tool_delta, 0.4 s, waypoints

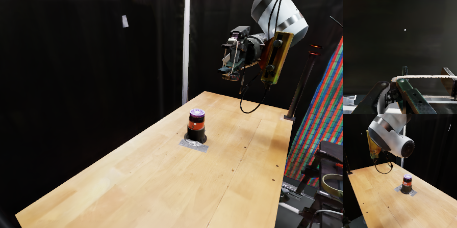R 126 76 408, -64 -1 -77, 2 -100 -1, 52. Camera 473, 0 48 88, 100 0 0

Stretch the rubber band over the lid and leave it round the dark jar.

R497492504509500502501
